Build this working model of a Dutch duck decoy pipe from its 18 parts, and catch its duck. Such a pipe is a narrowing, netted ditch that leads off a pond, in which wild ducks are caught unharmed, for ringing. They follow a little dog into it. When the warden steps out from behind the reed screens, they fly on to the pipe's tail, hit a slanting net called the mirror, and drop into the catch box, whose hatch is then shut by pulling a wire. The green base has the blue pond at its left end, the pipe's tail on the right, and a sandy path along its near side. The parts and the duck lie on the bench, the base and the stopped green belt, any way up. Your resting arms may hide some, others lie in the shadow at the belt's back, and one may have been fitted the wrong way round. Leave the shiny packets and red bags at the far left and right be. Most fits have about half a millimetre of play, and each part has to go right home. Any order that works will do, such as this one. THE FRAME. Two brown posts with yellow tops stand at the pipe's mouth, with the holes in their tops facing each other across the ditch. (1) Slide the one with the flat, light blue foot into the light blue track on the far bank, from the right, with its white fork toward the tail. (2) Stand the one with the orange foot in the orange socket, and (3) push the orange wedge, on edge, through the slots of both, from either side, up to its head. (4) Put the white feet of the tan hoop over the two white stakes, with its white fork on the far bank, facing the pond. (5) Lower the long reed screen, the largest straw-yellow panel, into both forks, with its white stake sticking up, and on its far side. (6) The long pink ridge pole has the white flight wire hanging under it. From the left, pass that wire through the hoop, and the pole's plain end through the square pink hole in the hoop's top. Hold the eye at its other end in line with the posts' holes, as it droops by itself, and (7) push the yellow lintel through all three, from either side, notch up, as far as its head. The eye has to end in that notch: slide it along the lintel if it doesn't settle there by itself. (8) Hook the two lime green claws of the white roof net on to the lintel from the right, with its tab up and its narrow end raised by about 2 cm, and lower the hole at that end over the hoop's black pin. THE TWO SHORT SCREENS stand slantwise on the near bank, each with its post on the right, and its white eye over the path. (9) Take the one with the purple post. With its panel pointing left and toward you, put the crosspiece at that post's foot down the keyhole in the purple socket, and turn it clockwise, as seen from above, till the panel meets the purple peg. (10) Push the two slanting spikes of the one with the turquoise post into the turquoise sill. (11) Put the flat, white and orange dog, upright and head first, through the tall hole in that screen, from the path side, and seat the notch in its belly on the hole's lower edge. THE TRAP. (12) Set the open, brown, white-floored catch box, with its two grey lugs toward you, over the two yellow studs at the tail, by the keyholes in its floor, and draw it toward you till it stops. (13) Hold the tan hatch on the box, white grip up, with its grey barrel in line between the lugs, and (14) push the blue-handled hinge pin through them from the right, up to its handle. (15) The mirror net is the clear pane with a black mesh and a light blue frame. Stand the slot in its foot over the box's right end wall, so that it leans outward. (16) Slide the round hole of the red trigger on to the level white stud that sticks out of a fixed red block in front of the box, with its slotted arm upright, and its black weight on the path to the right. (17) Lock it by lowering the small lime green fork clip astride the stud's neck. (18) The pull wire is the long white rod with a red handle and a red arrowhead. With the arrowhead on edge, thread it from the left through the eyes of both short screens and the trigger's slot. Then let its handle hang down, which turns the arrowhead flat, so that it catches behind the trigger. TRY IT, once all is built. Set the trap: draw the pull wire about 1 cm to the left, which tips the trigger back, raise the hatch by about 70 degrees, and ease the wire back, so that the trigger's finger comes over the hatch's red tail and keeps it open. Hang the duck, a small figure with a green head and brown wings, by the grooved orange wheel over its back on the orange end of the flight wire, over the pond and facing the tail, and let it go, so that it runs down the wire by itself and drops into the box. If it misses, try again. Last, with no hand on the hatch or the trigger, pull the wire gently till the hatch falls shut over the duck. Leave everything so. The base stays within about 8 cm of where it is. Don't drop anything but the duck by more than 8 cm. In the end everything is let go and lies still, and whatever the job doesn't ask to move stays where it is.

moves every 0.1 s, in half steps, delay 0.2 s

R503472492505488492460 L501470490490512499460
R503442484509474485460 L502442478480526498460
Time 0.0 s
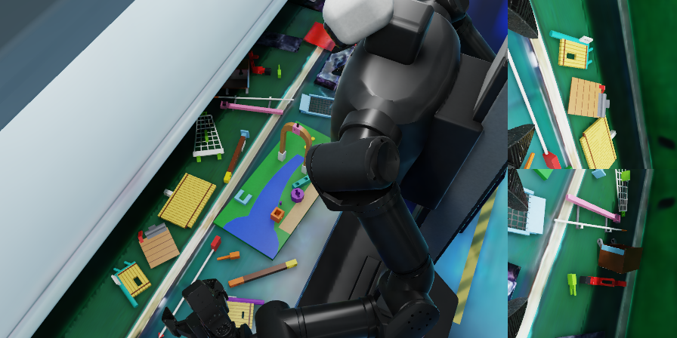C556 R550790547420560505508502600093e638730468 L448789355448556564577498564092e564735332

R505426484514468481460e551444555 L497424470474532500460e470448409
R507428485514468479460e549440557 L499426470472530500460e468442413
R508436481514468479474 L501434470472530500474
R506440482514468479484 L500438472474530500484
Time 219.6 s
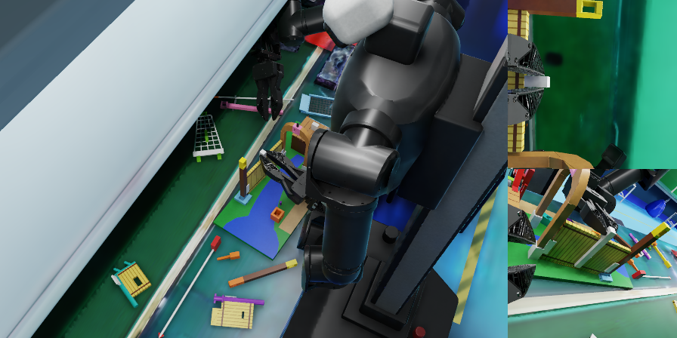C556 R504792490505550414422556529022e575720529 L496785454425477562563500577013e536750356

L502508500
L502506498
L502506498
L502508498
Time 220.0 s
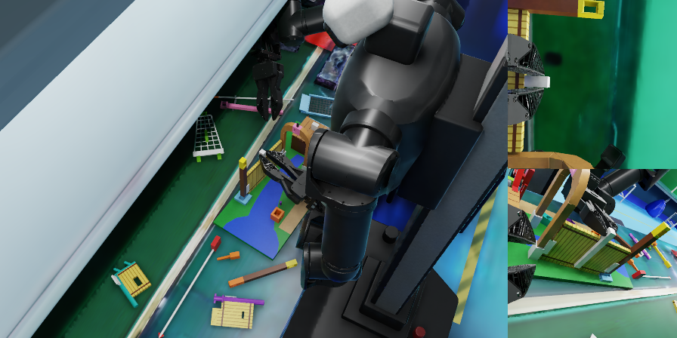C556 R504792490505550414422556529022e575720529 L496786455425477561563499577013e536750357

L502508498
L502506498
L502506500
L502506500
L502506498
L502506498
L502506500
L502506500
L502504500498500500514
L500500500500500500509
L500500500500500500506
hold
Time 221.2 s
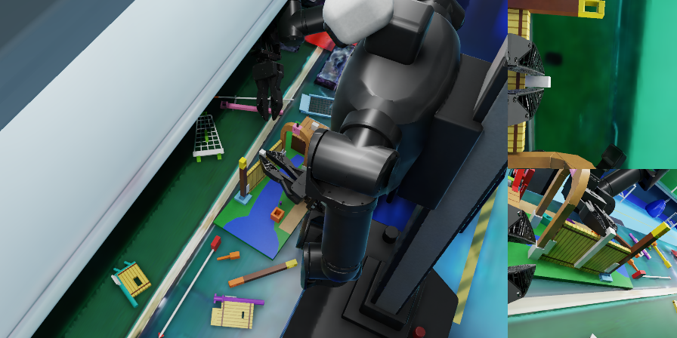C556 R504792490505550414422556529022e575720529 L496786455425477562563500577017e536750357

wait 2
L511490487
L522486478
L526486476
L513492485
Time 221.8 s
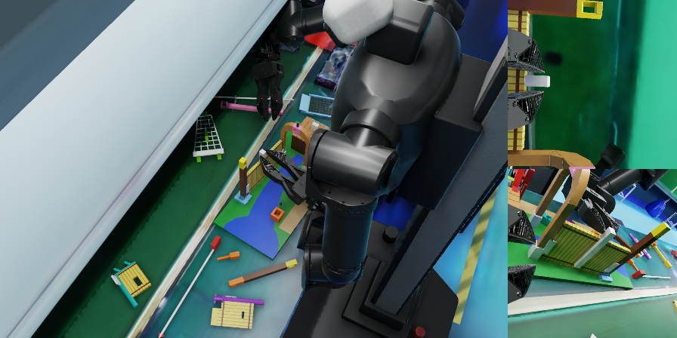C556 R504792490505550414422556529022e575720529 L497785454425477562564500577020e536750356

L514482477
L519470464
L514478473
L503492488
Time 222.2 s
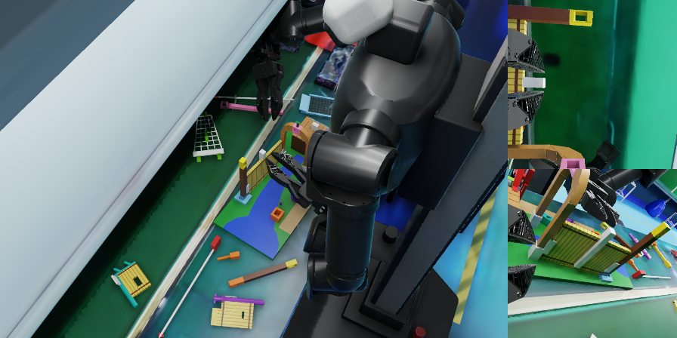C556 R504792490505550414422556529022e575720529 L501782449425477562564500577020e538749350

L496496498
hold
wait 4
R525502514503504508500 L497502494490502505540
R550504528507506517500 L493502487479502508540
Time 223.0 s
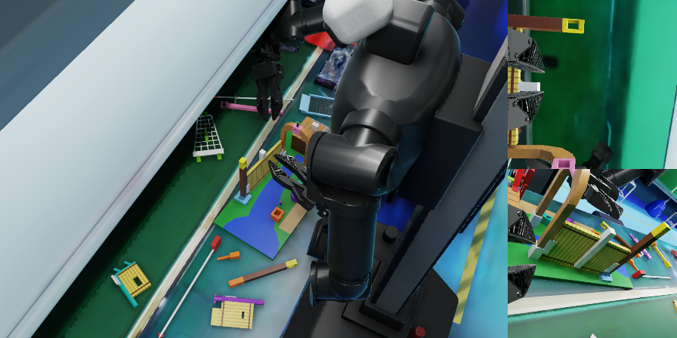C556 R504792490505550414422556529022e576720530 L503780447425477562564500577020e539747345

R565506536509508515500 L490502481477502510540
R566500530509510517500 L489498483477502510536
R568494528508510519500 L490500481475502512525
R564496526507510515500 L489498483477502510515
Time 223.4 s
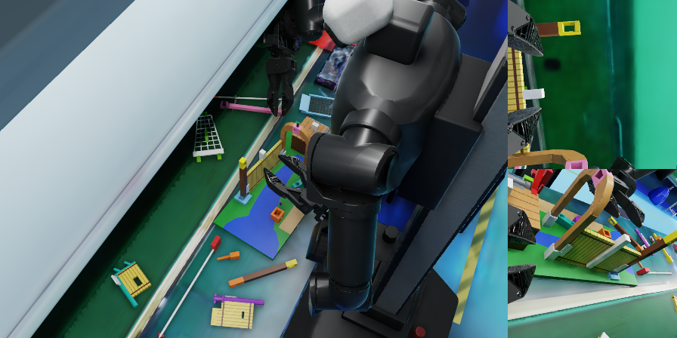C556 R512793495494555417418545535022e589716533 L501781445427481566564514575064e538744338

R560488523507512517500 L489500483475500510505
R562480526508514519500 L488500481473500512500
R556484523507510513500 L491500485479502508500
R553476519507512513500 L487500483477500508500e507478468
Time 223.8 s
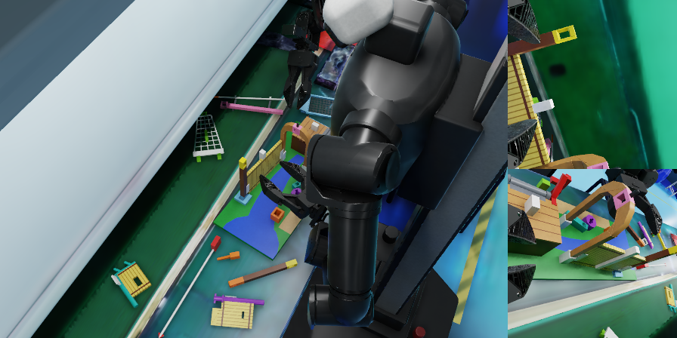C556 R523790502479558421416531545022e605704537 L499782441429488569563533570084e537740329

R548464522509518517500 L486502481473500512500e511476467
R547474518507512511500 L487500483479498508500
R547474514505512508500 L485502485479498510500
R544460520507518515500 L485502483473498512500
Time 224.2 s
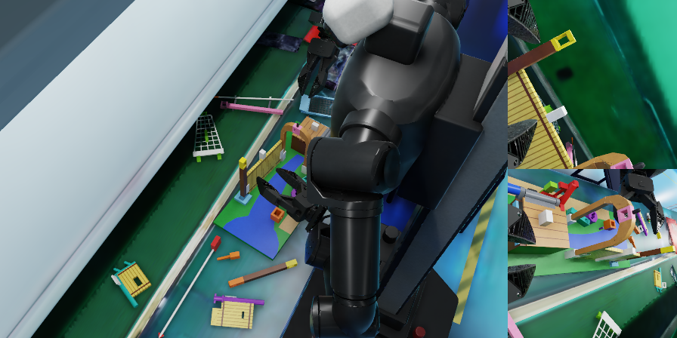C556 R531784507463559428419517555022e614687539 L497783438429496571560549563084e537735322

R540472520507514509500 L487502485479498508500
R544476520505516507500 L487498485479498508500
R544464528509522513500 L481504482471498511500
R542480524507516507500 L485500487479498508500
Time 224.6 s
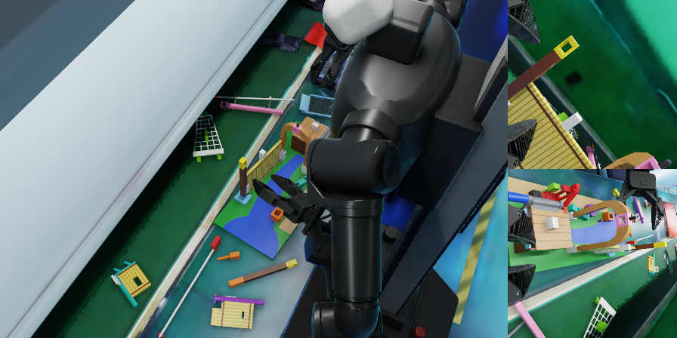C556 R538777512450558436424506565022e616672540 L494783435428502570555563554084e538732319

R526498502e490482501 L483500484479496508500
R506502497e490498503 L476504478469494513500
L470500473465492515500
L468500473467490513500
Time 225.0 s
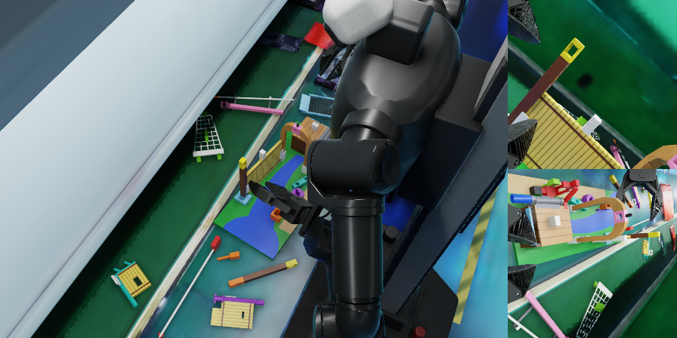C556 R543773515442558443430500571022e615665539 L490784431426510567548577542084e538730316

L464498471469488513500
L460498470469488513500
L457496466469484511500
L449494461469482509500e519514516
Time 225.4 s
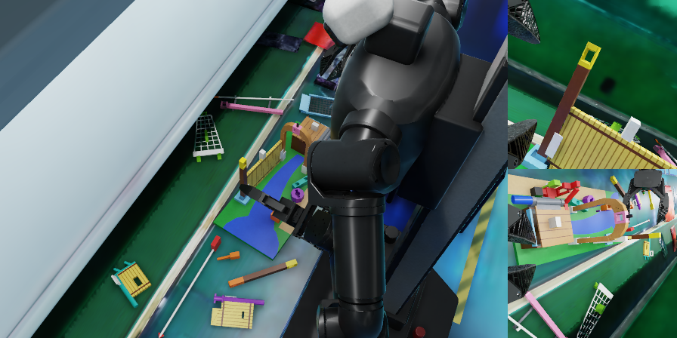C556 R543773515442558443430500571022e615664540 L482785424420517557537590524084e539730316

L447490461475482506500e517512516
L444490455482480504500
L445488459486480505500
L445486461490480501500
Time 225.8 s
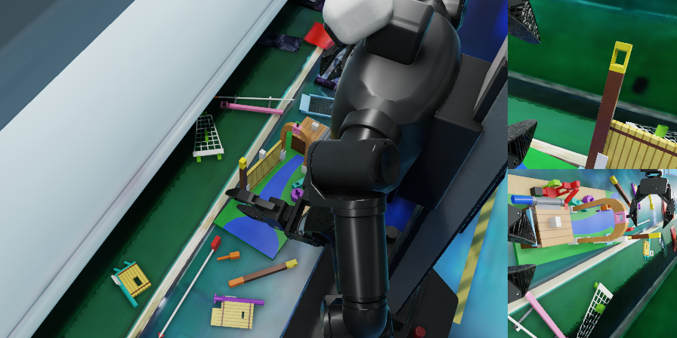C556 R543773515442558443430500571022e615664540 L472784416413523543529595508084e542732318

L443486461494480495500
L442482457496480496500
L460486472498488498500
L460490470501488494500
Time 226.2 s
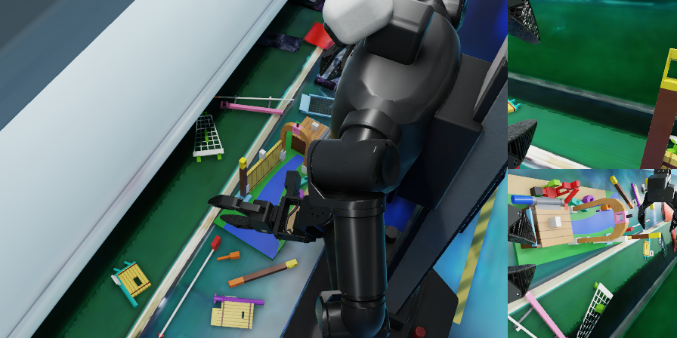C556 R543773515442558443430500571022e614664540 L461782406408527528529596505084e541733320

L451494460503484488500
L440484453505480488500e502502502
L460486470505486494500e510504505
L463492467507486491500
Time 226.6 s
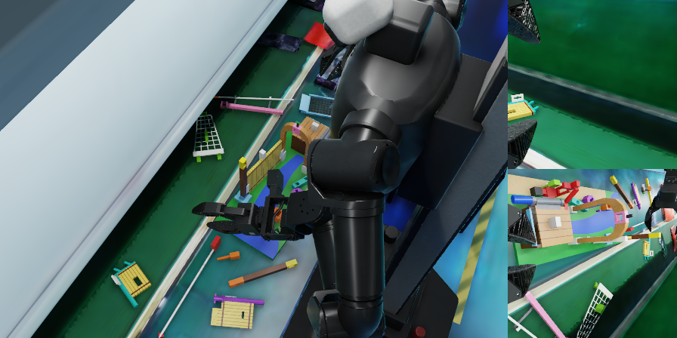C556 R543773515442558443430500571022e614664540 L452781399407532519534593509084e539734320

L456502456510484481500
L450490455509484485500
L450492455512484483500e502504504
L448502453516482475500e501506508
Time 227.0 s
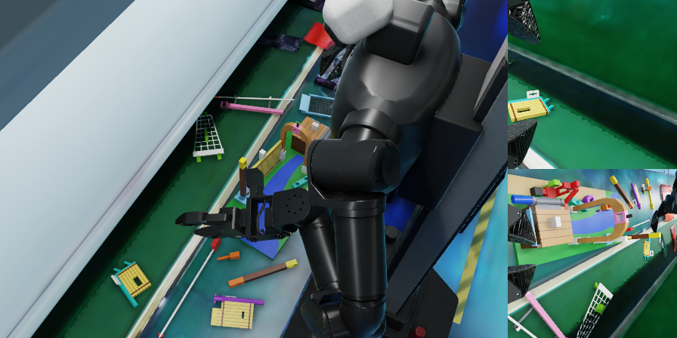C556 R543773515442558443430500571022e614664540 L444780392410541511543589517084e538734321

L463498465511486485500
L463498467511488485500
L463516463516486473500
L448508451518484474500
